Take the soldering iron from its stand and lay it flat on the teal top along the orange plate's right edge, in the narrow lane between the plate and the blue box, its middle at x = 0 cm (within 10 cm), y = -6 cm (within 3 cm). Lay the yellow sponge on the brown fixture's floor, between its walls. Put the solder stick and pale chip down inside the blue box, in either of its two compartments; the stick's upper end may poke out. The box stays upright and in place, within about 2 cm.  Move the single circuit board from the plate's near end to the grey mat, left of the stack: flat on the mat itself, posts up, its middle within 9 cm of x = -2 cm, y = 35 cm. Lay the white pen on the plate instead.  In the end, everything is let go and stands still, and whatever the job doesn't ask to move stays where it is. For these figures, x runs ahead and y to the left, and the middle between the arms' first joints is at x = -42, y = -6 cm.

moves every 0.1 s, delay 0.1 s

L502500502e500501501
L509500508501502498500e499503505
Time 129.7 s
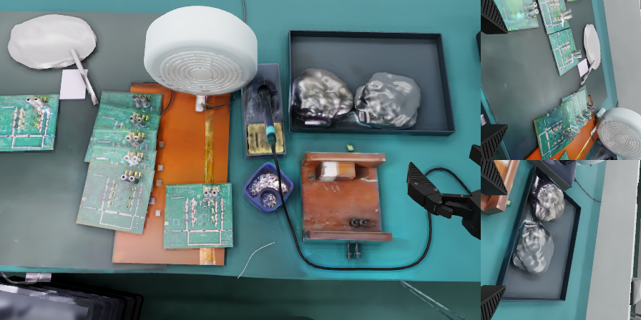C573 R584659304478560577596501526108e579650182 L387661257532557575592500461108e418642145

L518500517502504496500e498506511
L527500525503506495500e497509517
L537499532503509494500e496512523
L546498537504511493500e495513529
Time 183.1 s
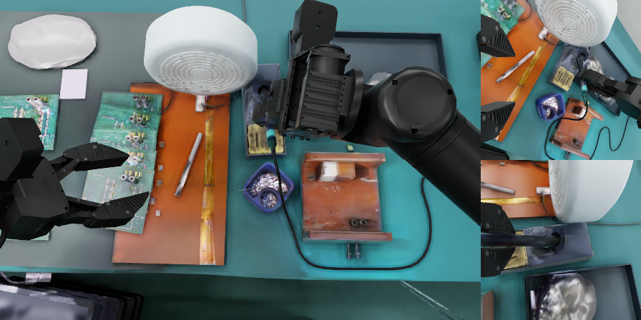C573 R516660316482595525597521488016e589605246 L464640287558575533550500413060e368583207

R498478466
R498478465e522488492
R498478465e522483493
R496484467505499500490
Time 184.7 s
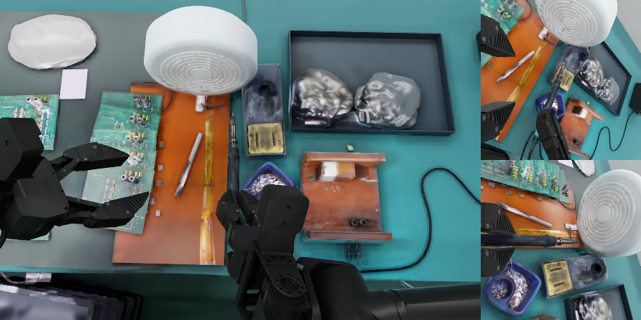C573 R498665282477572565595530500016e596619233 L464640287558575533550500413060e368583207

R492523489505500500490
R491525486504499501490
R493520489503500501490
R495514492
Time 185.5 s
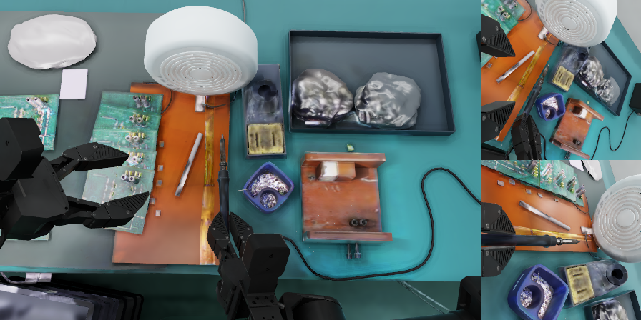C573 R496677277477567571595531502016e593628226 L464640287558575533550500413060e368583207

R503506500
R503506500
R503507500
R502506499
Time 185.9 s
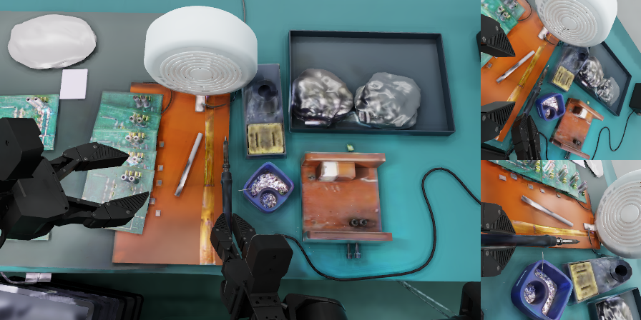C573 R497679277477567571595531502016e594629224 L464640287558575533550500413060e368583207

R501503499
hold
hold
hold
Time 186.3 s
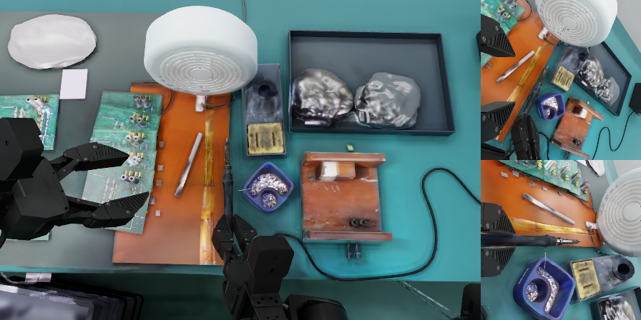C573 R497680277477567571595531502016e595629224 L464640287558575533550500413060e368583207

R502502500
R505503500
R506504500
R505504499
R505504499
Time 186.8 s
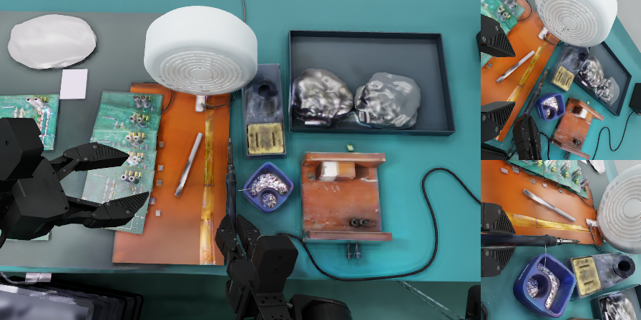C573 R499681277477567571595531502016e596629223 L464640287558575533550500413060e368583207

R505504499
R504504499
R504506499
R503505500
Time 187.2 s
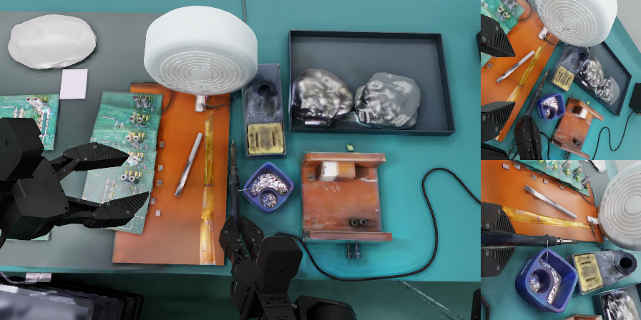C573 R501683277477567571595531502016e597629222 L464640287558575533550500413060e368583207

R502505500e501504493
R500505500e500505493
R501505500
R500505501
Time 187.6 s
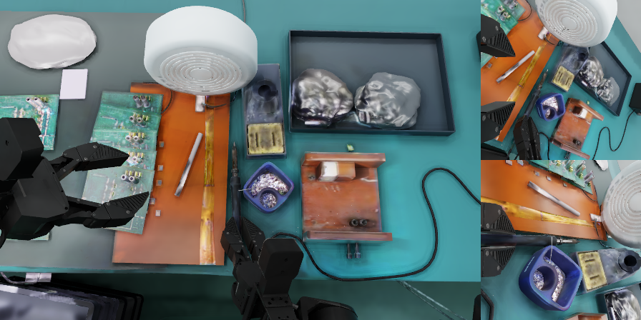C573 R501685277477567571595531502016e597630220 L464640287558575533550500413060e368583207

R500505501
R501507500
R500500500500500500490
R500500500
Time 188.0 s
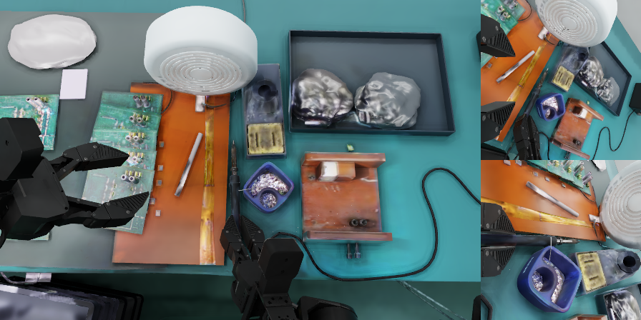C573 R501685277476566572595532502016e597630220 L464640287558575533550500413060e368583207

R500500500
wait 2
R500500500500500500514
R500500500500500500510
R500500500500500500508
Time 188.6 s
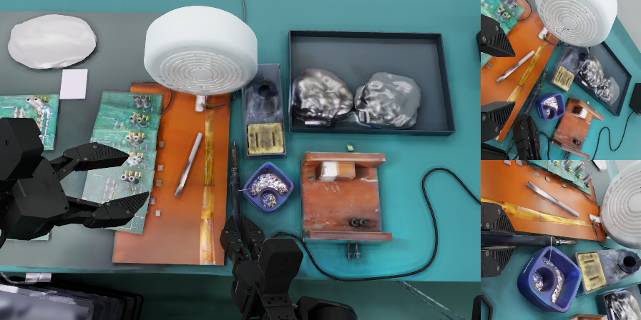C573 R500685277476566572595532502023e597630220 L464640287558575533550500413060e368583207

hold
hold
hold
hold
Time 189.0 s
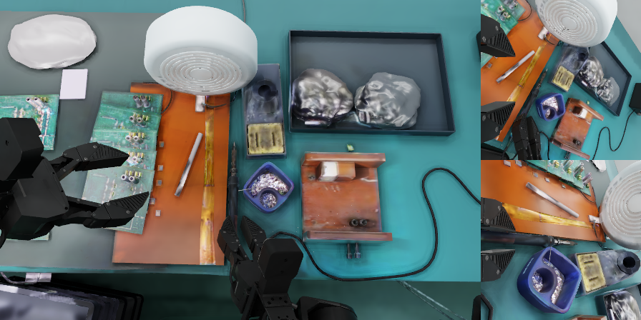C573 R500685277476566572595532502024e597630220 L464640287558575533550500413060e368583207

R504486502498501498505
R507471504496502496505
R505460512494504495507
R504460517491506494505
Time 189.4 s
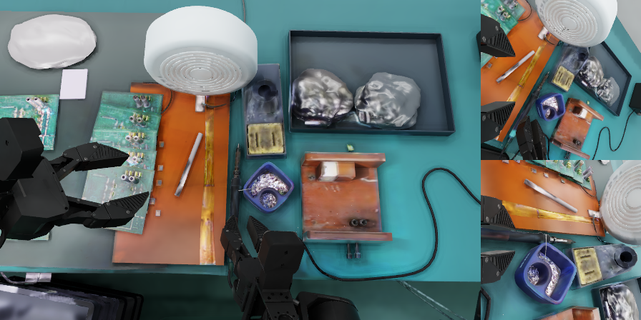C573 R504679277485574566597524496029e596626225 L464640287558575533550500413060e368583207

R499464517493505495505e484491523
R498470515496504496500e486467539
R498484508498502499500
R500489509503499499500
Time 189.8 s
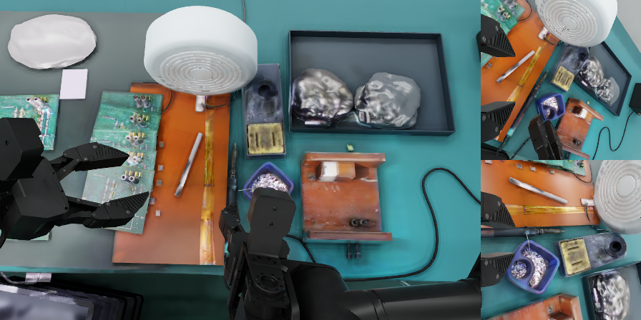C573 R505668282493580560598518487034e592620235 L464640287558575533550500413060e368583207

R499498501
R498499500
R498498500
R498498500
R498498500
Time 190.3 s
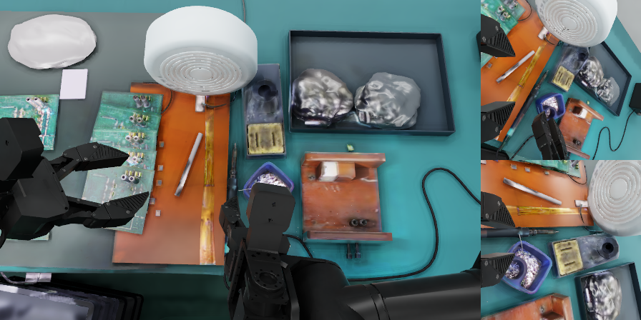C573 R505668282493580560598517488034e592616238 L464640287558575533550500413060e368583207

hold
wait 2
R503501514496498498510
R506502528492496496510
R511497541493497496522
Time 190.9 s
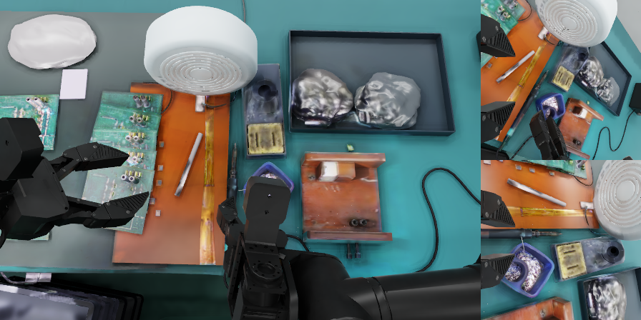C573 R505670286493584554599514491041e592613240 L464640287558575533550500413060e368583207

R511497542493497496517
R510498537493498496512
R509499537493497497516
R509502537492496497513e489475516
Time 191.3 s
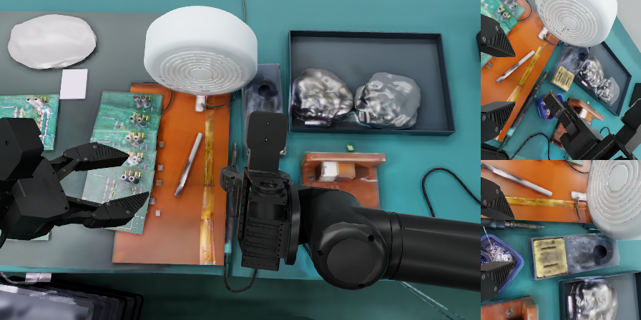C573 R508671300494590543600508497060e590604245 L464640287558575533550500413060e368583207

R511501536493498496509e487476516
R511503531494497496508
R509507526494497497506
R510507522494498497500
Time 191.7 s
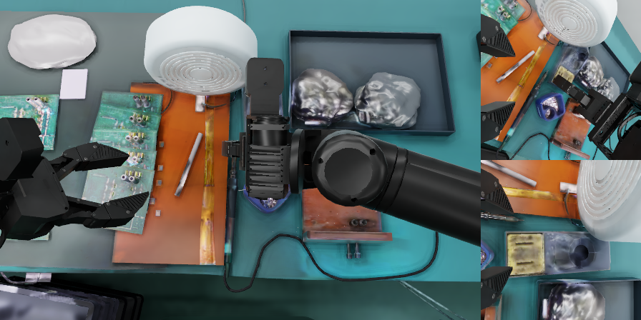C573 R511673312496594533600503501072e585597250 L464640287558575533550500413060e368583207

R507506517495498497500
R505504513497499498500
R503505509
R502506506
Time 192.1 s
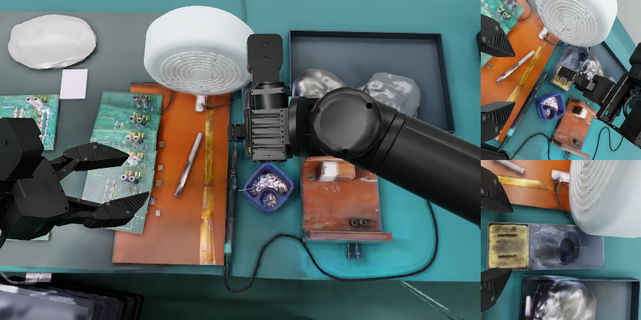C573 R513675318498596528600501503074e580595253 L464640287558575533550500413060e368583207

R502507505499500499500
R502507504
R502506504499500499500
R502506504
